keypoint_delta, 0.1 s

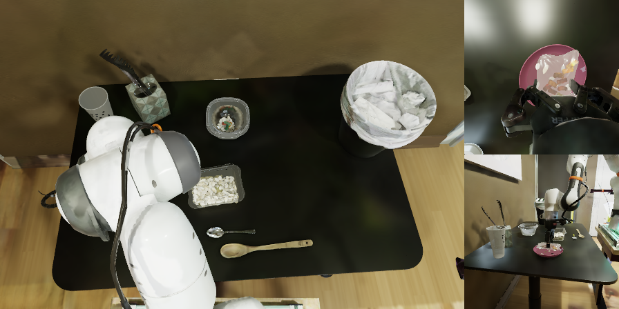R -338 1104 433, -16 99 -1, -99 -16 5, 81. Camera 1137, 0 89 45, 100 0 0

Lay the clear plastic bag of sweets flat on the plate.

R498514502459494507537505503
